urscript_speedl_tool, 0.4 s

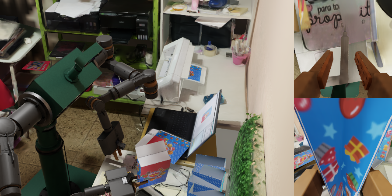R -13 1143 1044, 95 -1 32, 31 18 -93, 23. L -135 1214 1254, 27 96 -12, -41 0 -91, 26. Base. Camera 1283, 0 58 82, 100 0 0

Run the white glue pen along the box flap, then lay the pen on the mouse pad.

speedl(in_tool([0.000, 0.000, 0.000, 0.00, 0.00, 0.00]), a=5) # right
rq_move(255) # right
speedl(in_tool([-0.004, 0.000, 0.008, 0.01, 0.01, 0.00]), a=5) # left
rq_move(159) # left
set_base([0.000, 0.000, 0.000])
